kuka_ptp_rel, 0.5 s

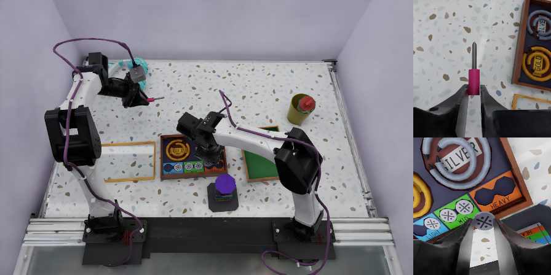R joints 56 113 90 -63 18 80, 229 2 75, 28 -12 -95, -42 -91 -1, 29. L joints 7 114 93 -55 58 72, 429 227 145, 23 -83 -51, -96 -28 2, 14. Camera -170 24 964, 48 -1 -88, 0 -100 1

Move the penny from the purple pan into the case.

R: PTP_REL {A1 -0.24, A2 1.05, A3 -2.34, A4 3.39, A5 -0.02, A6 -0.25}
R: GRIP(0.0)
L: GRIP(0.0)
